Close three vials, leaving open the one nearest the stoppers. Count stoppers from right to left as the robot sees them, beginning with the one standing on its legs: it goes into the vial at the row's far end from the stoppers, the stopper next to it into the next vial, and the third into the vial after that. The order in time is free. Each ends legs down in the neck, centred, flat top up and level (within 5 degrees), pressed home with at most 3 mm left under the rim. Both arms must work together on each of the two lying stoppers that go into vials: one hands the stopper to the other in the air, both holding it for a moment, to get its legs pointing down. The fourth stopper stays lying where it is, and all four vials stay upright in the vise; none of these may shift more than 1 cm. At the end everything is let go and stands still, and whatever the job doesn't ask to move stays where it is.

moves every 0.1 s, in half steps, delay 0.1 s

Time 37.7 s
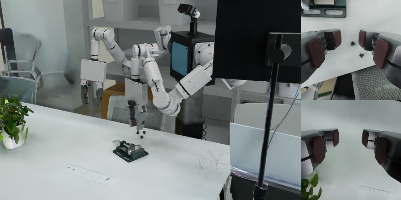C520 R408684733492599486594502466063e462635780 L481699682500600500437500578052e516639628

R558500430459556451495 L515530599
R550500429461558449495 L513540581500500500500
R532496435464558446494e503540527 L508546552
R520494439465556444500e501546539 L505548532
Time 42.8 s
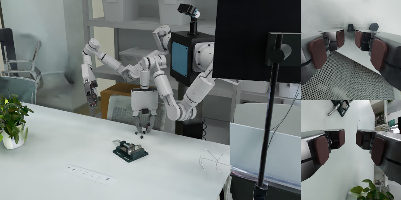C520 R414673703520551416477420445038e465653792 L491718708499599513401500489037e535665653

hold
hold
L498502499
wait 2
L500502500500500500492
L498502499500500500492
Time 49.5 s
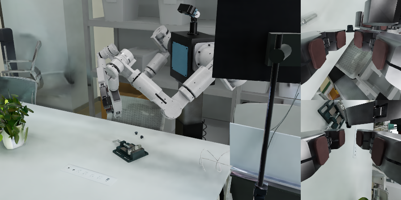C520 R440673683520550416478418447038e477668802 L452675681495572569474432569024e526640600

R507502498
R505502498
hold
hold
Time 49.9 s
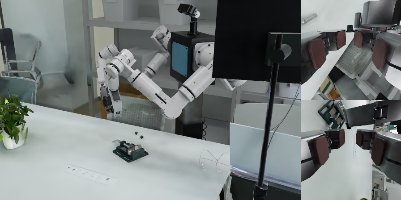C520 R441673683520550416478419446038e476668803 L452675681495572569474432569024e526640600

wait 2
R502502501499498497500
R504504501500494496500
R503504503500494494500
R504504501498494493500e477492528
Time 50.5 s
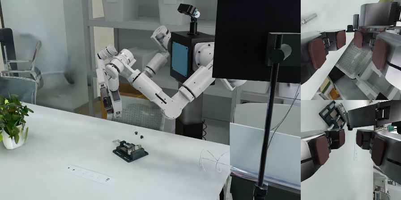C520 R442674683524549416476419446038e475667804 L452675681495572569474432569024e526640600

Re483496528
R496506505
R500502500
R503502497
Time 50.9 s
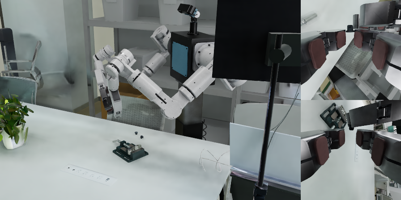C520 R442675683526548416476419446038e473667807 L452675681495572569474432569024e526640600

R503502492
R503504492e494500515
R503506491e493500519
R502510494
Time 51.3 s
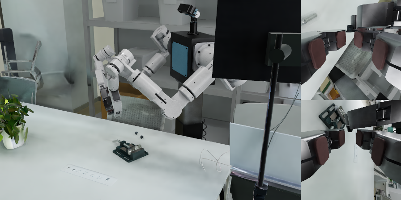C520 R442675681526548416477419446038e472667807 L452675681495572569474432569024e526640600

R505506493
R503504491
R501506492
R503506491e494498515
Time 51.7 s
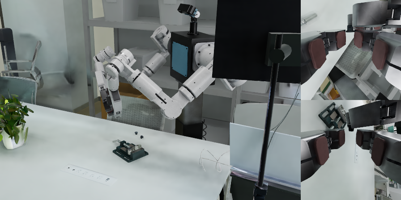C520 R443677680526548416476419446038e472667808 L452675681495572569474432569024e526640600

R505506491e491498518
R501508496
R501504496
R502502494
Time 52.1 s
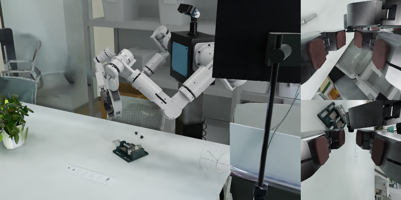C520 R444677678526548416477419446038e472666810 L452675681495572569474432569024e526640600

R501502496
hold
R500500500500500500496
hold
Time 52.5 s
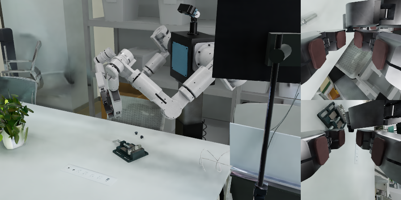C520 R444678678526548417476419446032e472666810 L452675681495572569474432569024e526640600

hold
hold
hold
hold
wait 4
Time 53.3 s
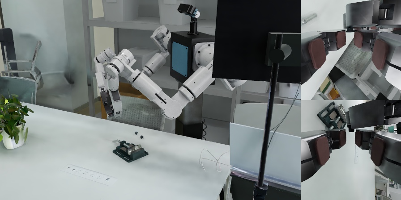C520 R444678678526548417476419446031e472666810 L452675681495572569474432569024e526640600

hold
hold
hold
hold
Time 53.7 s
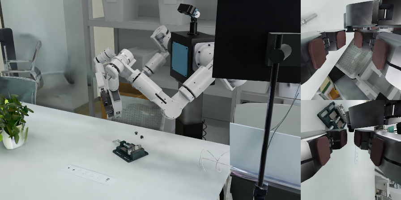C520 R444678678526548417476419446029e472666810 L452675681495572569474432569024e526640600

hold
hold
hold
hold
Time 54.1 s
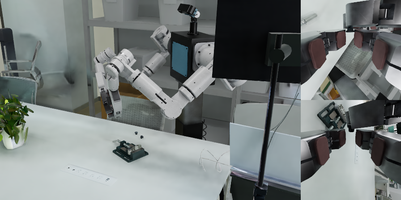C520 R444678678526548417476419446033e472666810 L452675681495572569474432569024e526640600

hold
R497498501
R500498500500500500496
hold
hold
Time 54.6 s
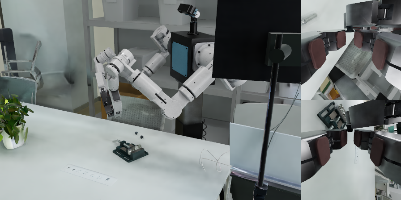C520 R443678678526548417476419446025e472666810 L452675681495572569474432569024e526640600

hold
hold
hold
hold
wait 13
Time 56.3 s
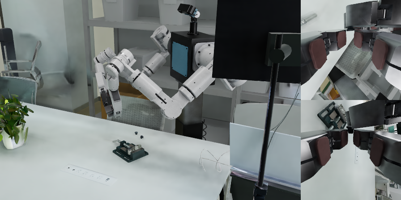C520 R444678678526549417476420446024e472666810 L452675681495572569474432569024e526640600

hold
hold
hold
hold
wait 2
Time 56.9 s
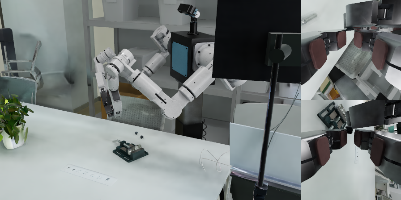C520 R444678678526549417476420446027e472666810 L452675681495572569474432569024e526640600

hold
hold
hold
hold
R500500500500500500495
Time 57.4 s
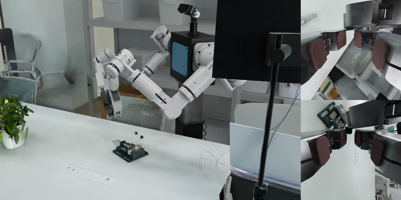C520 R444678678526549417476420446029e472666810 L452675681495572569474432569024e526640600

hold
hold
hold
hold
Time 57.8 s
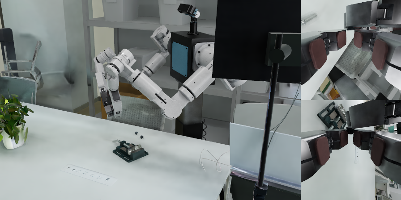C520 R444678678526549417476420446022e472666810 L452675681495572569474432569024e526640600

hold
L500500500500500500505
L500500500500500500505
hold
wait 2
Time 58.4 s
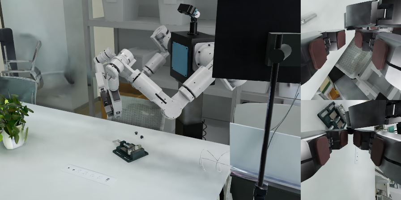C520 R444678678526549417476420446022e472666810 L452675681495572569474432569028e526639600

hold
L500500500500500500507
L500500500500500500507
L500500500501502496500
L500500500503504492500
L499496502503508486500
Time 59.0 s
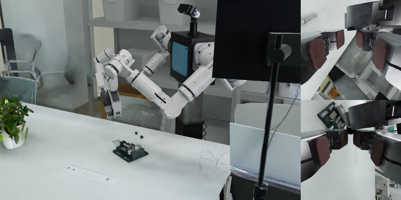C520 R444678678526549417476420446022e472666810 L451675680497572570474432569035e525637601

L500496500505510481500
L497494501506508483500
L499496502506506485500
L499498504503504491500
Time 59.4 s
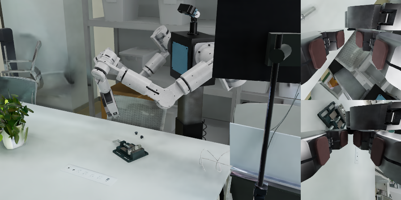C520 R443678678526549417476420446022e472666810 L451675680510569572470433568035e518627604

L498500506
L500502504
hold
L501502503
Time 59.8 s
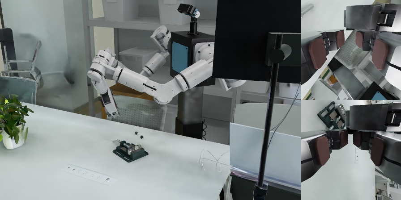C520 R443678678526549417476420446022e472666810 L451674681512568573470433568035e516623606

L500504504
hold
hold
hold
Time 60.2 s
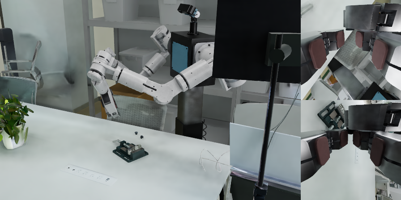C520 R443678678526549417476420446022e472666810 L451675682512568573470433568035e516623606

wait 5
L502500501
L503502503
L501502503500500500494
L502500501500500500494
hold
hold
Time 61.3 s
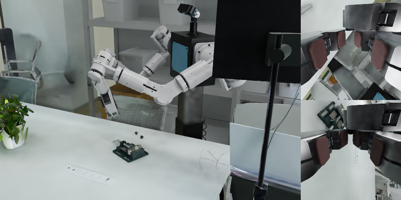C520 R443678678526549417476420446022e472666810 L451675682512568573470433568029e516624606

hold
hold
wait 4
L500500500500500500495
L500500500500500500495
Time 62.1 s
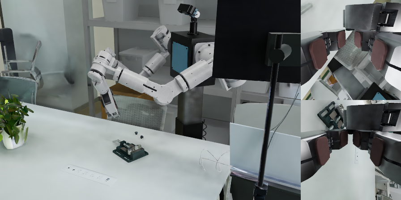C520 R443678678526548417476419446022e472666810 L451675682512568573470433568027e516624606

hold
hold
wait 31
L500500500500500500495
L500500500500500500495
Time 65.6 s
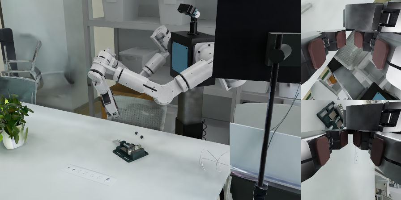C520 R443677678526548416476419446022e472666809 L452675682512568573470433568019e516624606

hold
hold
hold
hold
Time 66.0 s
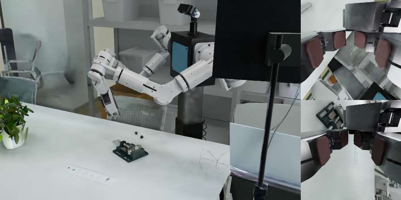C520 R443677677526548416476419446022e472666809 L452675683512568573470433568018e516624606

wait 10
R498500499
hold
R497500501
hold
R496500500
R496500500e488494515
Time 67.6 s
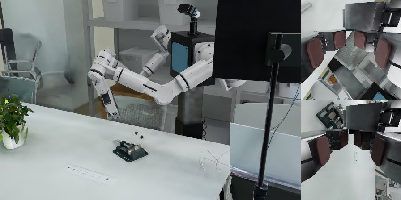C520 R443677677527548416476419446022e471666810 L452675683512568572470433568018e516624606

R496500499e487494517
R495504502
R496502500
R496500499
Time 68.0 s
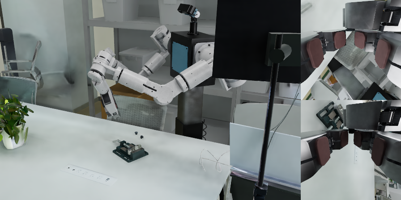C520 R443677677527548416476419446022e470666811 L452675683512568573470433568018e516624606

hold
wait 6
R498500499
hold
R497500501
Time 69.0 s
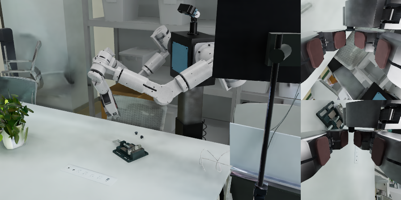C520 R442678677527548416476419446022e470665811 L452675683512568573470433568018e516624606

hold
hold
hold
hold
hold
hold
hold
hold
hold
R501500498
R501498498
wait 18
R500502500
hold
hold
hold
hold
hold
hold
R500498500
R498498499
hold
hold
hold
hold
hold
hold
R502500501
R502500501
hold
hold
hold
hold
hold
hold
hold
hold
hold
hold
hold
hold
hold
hold
R500500500500500500496
hold
R500500500500500500505
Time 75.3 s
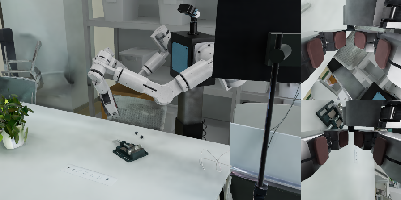C520 R442678677526548417476419446017e469665811 L451675683512567573470432567018e516624606

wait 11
R498498499
R499498497
hold
R498500499
hold
hold
hold
Re495498509
Re495498509
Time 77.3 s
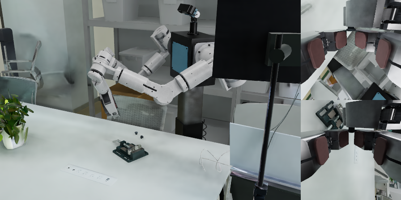C520 R442677677527548416476419446017e469665811 L451675683512568573470433568018e516624606

hold
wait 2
L500500500500500500513
L500500500500500500513
hold
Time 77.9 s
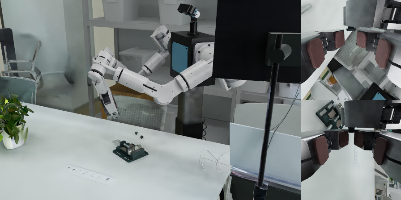C520 R442677677526548417476419446017e469665812 L451675683512568573470433568030e516624606

hold
hold
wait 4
L500500500500500500510
L500500500500500500510
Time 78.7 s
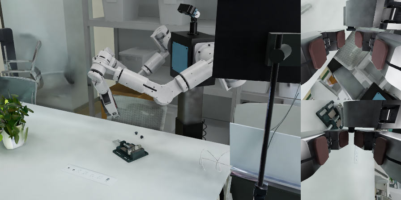C520 R442677677526548417476419446017e469665812 L451675683512568573470433568036e516624606

hold
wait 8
L501498498
L503498497
L505490491
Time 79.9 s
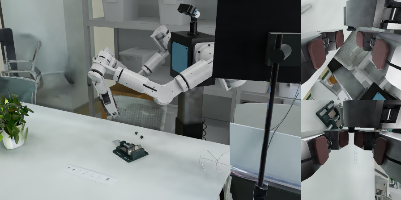C520 R442677677527548417476419446017e469665812 L451675682512568573470433568039e517623606

L507482486
L506476479
L503470475497498501500
R500500500503506491500 L494470475496496505500
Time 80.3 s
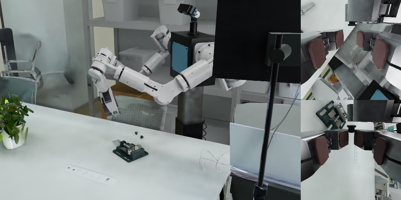C520 R442677677527548417476419446017e469665812 L453670678511569572469434568039e517622603

R500502500506510483500 L487476476495496509500
R501502503512520468500 L481482482492496510500
R502502505517528453500 L478488485490494509500e498502506
R504500506521532444500 L475490487490494509500e497504508
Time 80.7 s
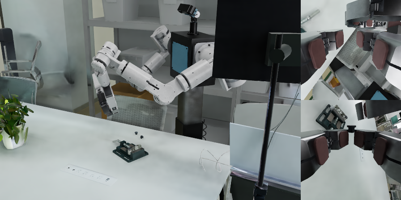C520 R442678678526549417454431444017e469665811 L450666674505572569471435570039e518622601

R504502506524538434500 L476488491492494510500
R504502506524540434500 L480496497493496508500
R504502506524540434500e499498497 L482504502495498507500
R504502506521534442500e496496500 L489512507497498503500
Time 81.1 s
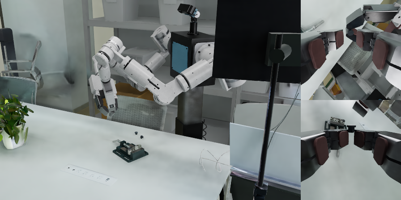C520 R443679679527552419413476456017e469664809 L445665672498576565473437573039e518622602

R502502505518530451500 L494516511497498501500
R501502503512520466500 L498514512
R502502501508512479500 L500512511
R500500500504506489500 L500506504
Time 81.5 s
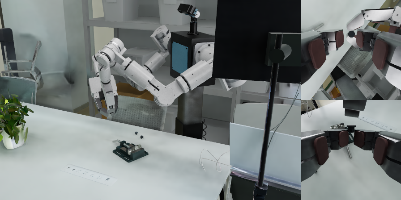C520 R443679680528553420404513475017e469664808 L443668675496577564472438573039e518625603

Re495498507 Le499508508
Le499506508
hold
hold
